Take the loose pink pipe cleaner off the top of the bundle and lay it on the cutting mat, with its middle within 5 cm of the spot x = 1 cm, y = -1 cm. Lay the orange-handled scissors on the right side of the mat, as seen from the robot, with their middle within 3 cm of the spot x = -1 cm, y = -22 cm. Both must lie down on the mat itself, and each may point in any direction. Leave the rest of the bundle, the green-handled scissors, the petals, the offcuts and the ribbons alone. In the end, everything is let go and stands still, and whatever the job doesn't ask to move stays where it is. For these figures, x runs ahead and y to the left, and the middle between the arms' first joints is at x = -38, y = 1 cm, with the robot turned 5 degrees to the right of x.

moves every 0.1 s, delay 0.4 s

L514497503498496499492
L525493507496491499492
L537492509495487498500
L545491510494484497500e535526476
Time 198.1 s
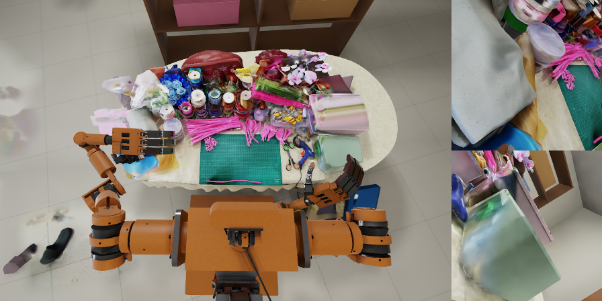C570 R621781336501536593400499501114e617779245 L405779355501596529573479565121e382758301

L550491508494481497495e542527469
L552492506494480497494
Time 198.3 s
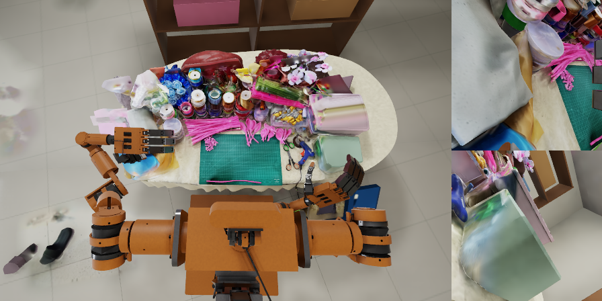C570 R621781336501536593400499501114e617779245 L409778355500597526571481568113e386760301

L549495504495479497500
L546496502496478497500
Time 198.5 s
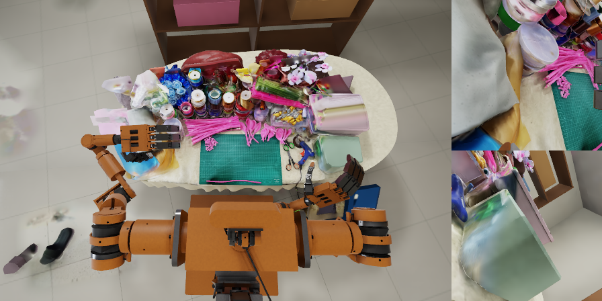C570 R621781336501536593400499501114e617779245 L420776358499598520561485578113e395766296

L541500500496478497494
L539502498497478497494
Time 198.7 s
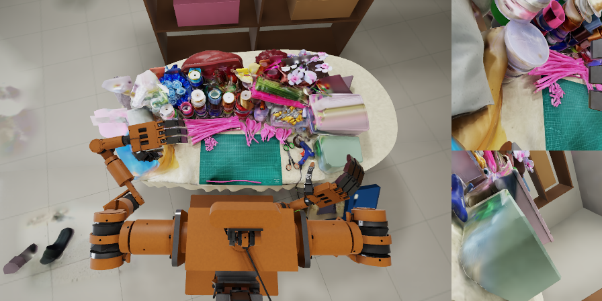C570 R621781336501536593400499501114e617779245 L429775358499599516552487585107e403770291

L535506496497478497500
L533508495498478496495e554488436
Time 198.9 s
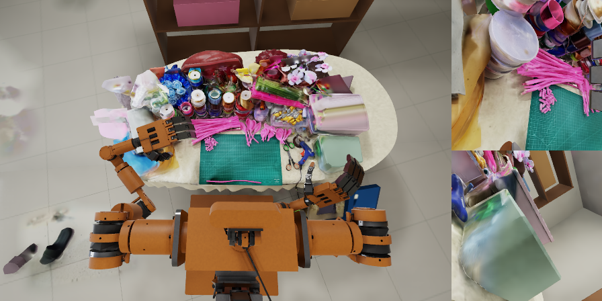C570 R621781336501536593400499501114e617779245 L440773359499599512538489592107e416774283

L530513496498478495492e547481434
L529516496498478494500
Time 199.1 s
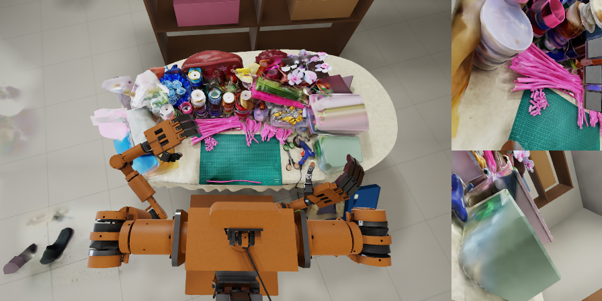C570 R621781336501536593400499501114e617779245 L451774359500600508518492598102e433774271

L528518500497480492500
L527523501496480491500e498484441
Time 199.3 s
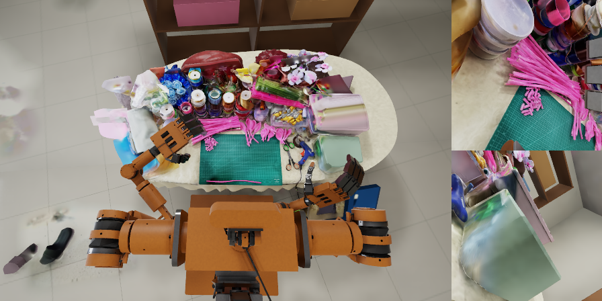C570 R621781336501536593400499501114e617779245 L457774358502600507506493600098e443772263

L525525506495482490500e495488460
L526526509493484488500
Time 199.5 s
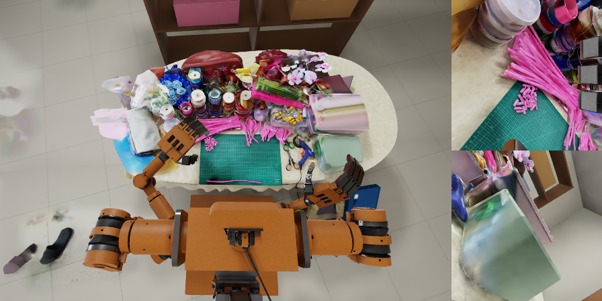C570 R621781336501536593400499501114e617779245 L464777358504600507490494599092e451769248

L521520512493488490500
L516516513494491491500e496502503
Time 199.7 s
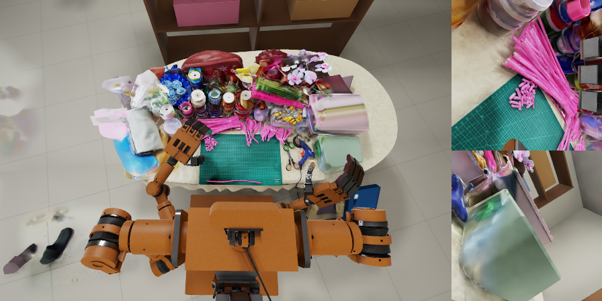C570 R621781336501536593400499501114e617779245 L470781359509599506475496597092e454764235

L507513508497495496500e491506502
L499510502
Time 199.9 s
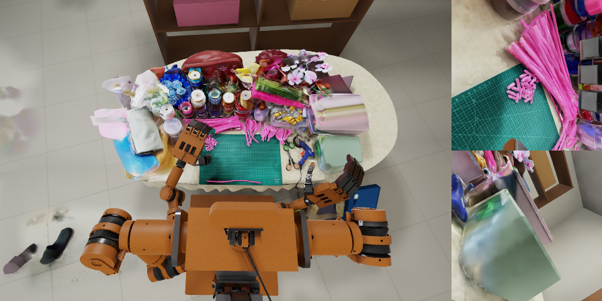C570 R621781336501536593400499501114e617779245 L476786360516599504463502593092e454762228

L496509500
L497507500e487507499
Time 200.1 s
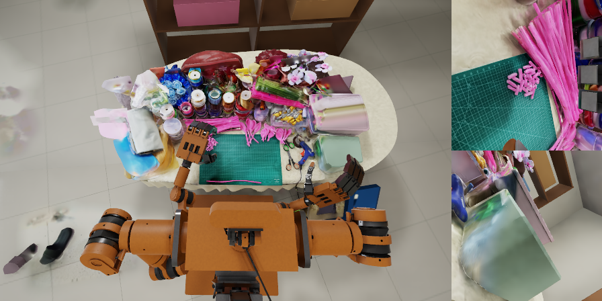C570 R621781336501536593400499501114e617779245 L482791364524597501455511589092e454761228

L497503501e487507499
L496501501
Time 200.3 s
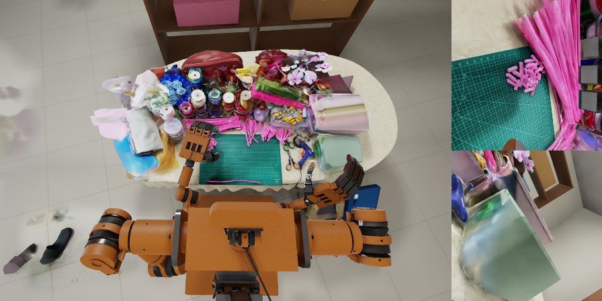C570 R621781336501536593400499501114e617779245 L483793364526597499454513588092e453762228

L496501500
L496501500
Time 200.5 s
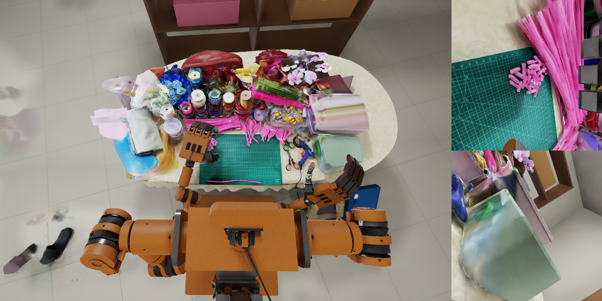C570 R621781336501536593400499501114e617779245 L483794364526597499454513588092e453762228

L496501500
L496501501
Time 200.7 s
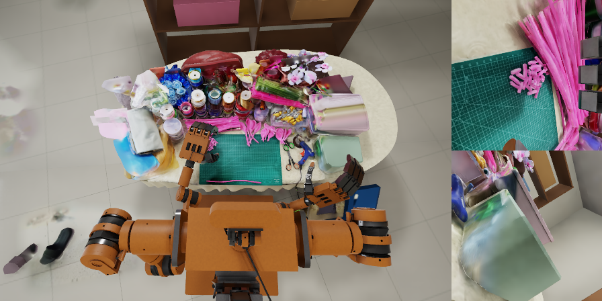C570 R621781336501536593400499501114e617779245 L483794364526597499454513588092e450764228

L498501500
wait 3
L499509501
L498518502501501500500
L498520501e488508505
L499517501e487508504
L500512500
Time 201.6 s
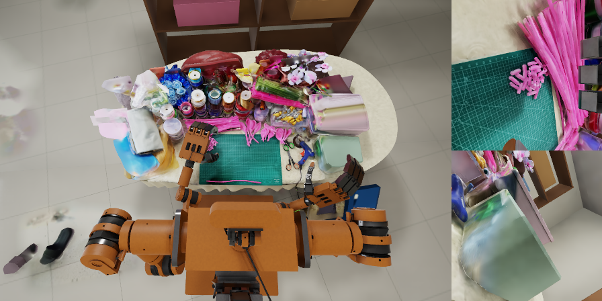C570 R621781336501536593400499501114e617779245 L482795364525597500454512588092e450764228

L501507500
L500503504
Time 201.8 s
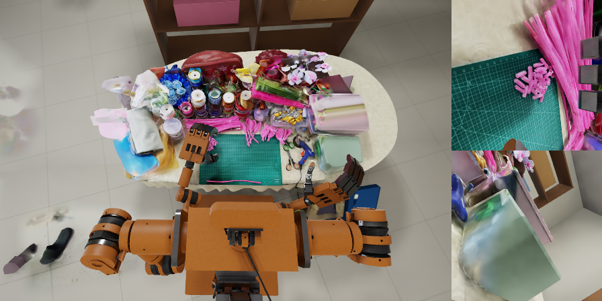C570 R621781336501536593400499501114e617779245 L482800364525597500454512588092e450764229

L499502508e485509506
L498501509e482510507
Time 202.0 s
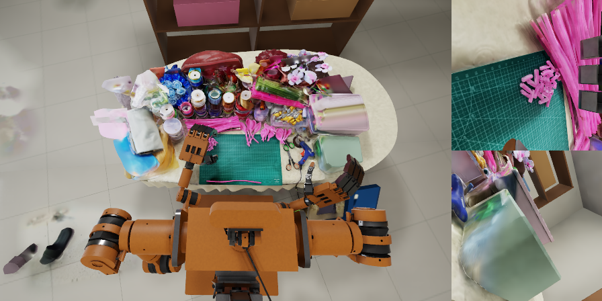C570 R621781336501536593400499501114e617779245 L481803364525597500454512588092e447766230

L498500509
L499500509
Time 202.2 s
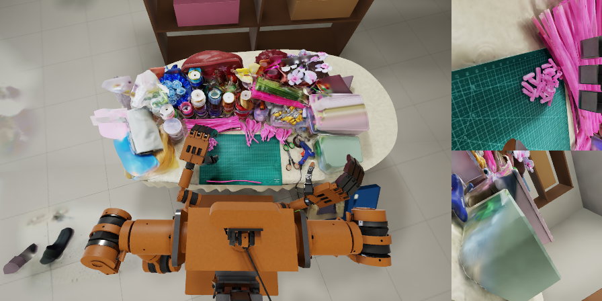C570 R621781336501536593400499501114e617779245 L482804365525597500455512588092e447766230

L499499509
L499499509
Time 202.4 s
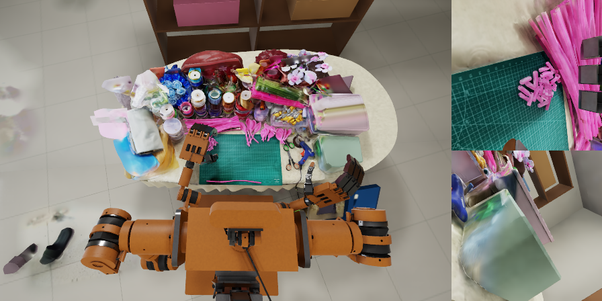C570 R621781336501536593400499501114e617779245 L481804367525597501455511588092e444768232

L499500509e492505508
L499500509e492505508
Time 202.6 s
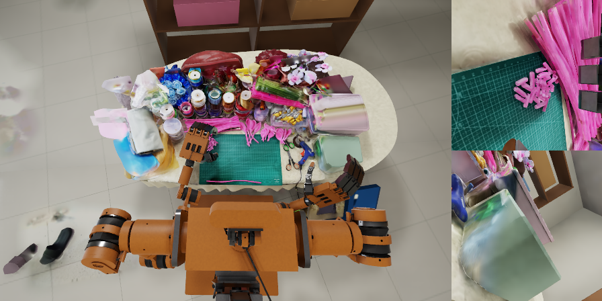C570 R621781336501536593400499501114e617779245 L481804369525597501455511588092e443769234

L498500509
L498500508
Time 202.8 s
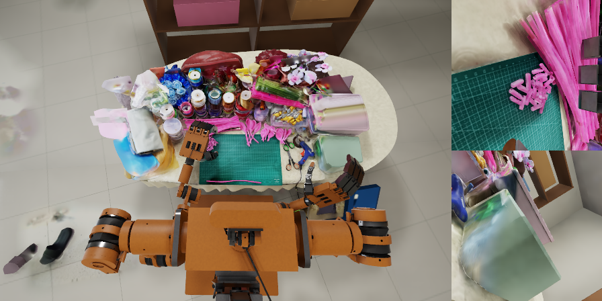C570 R621781336501536593400499501114e617779245 L481804371525597500455511588092e442770236

L499500506
L499500505
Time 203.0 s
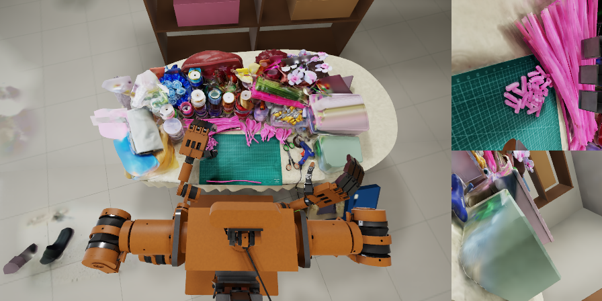C570 R621781336501536593400499501114e617779245 L481804373525597501455511588092e441771238

L499500504
L500500504
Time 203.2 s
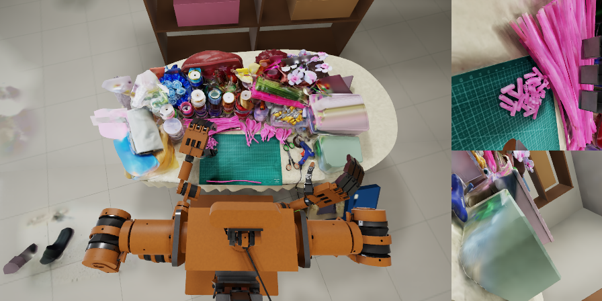C570 R621781336501536593400499501114e617779245 L480804374525597501455511588092e440771239

L500500503
L500494499
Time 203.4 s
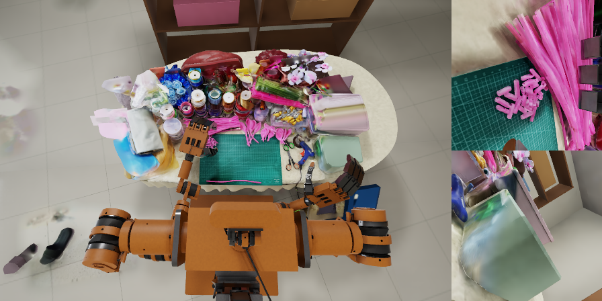C570 R621781336501536593400499501114e617779245 L480804375525597501455511588092e440772240

L501487495
L507484501503504504484
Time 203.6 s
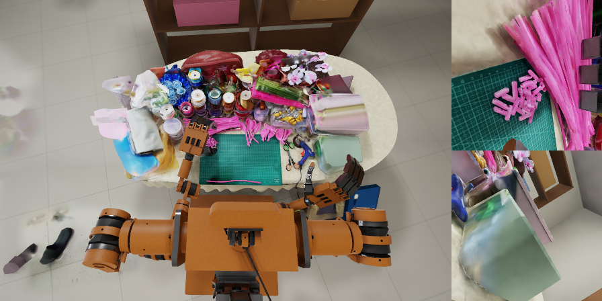C570 R621781336501536593400499501114e617779245 L480804376525597501455511589092e440772241

L514484508506510508484
L517488512508513511493
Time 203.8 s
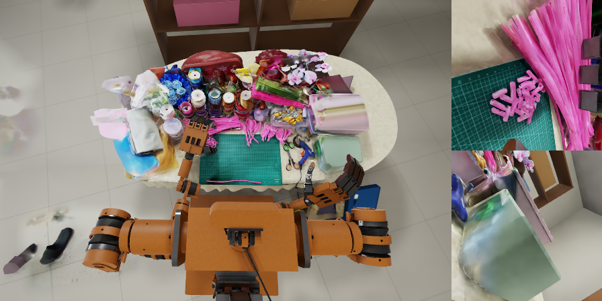C570 R621781336501536593400499501114e617779245 L480803377525597500455511588092e440772241

L519491514510513512489
L519494514510513511494
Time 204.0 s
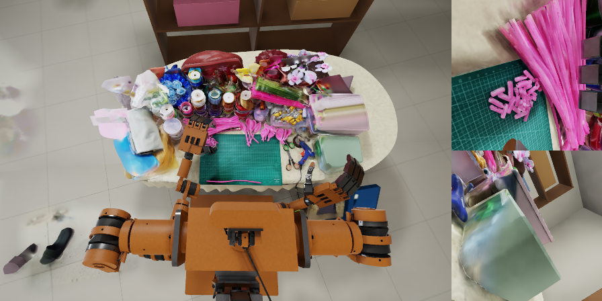C570 R621781336501536593400499501114e617779245 L480800376524597501455510589082e438772241

L520496514510514511492
L520499514510514512495
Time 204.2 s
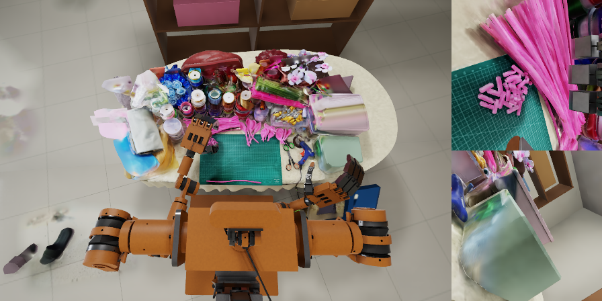C570 R621781336501536593400499501114e617779245 L485796379516599505465501594064e431775246

L519499514509514512493
L519501514509514511496
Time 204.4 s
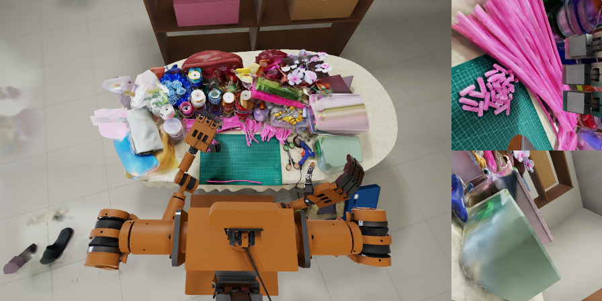C570 R621781336501536593400499501114e617779245 L488796381511599509472494596061e427776251

L519502514510514511494
L519503514510513511500
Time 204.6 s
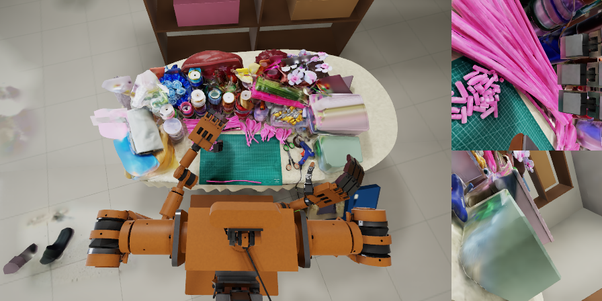C570 R621781336501536593400499501114e617779245 L492796383503599516483485597054e422777259

L518505514509513511495
L514507510507510508495
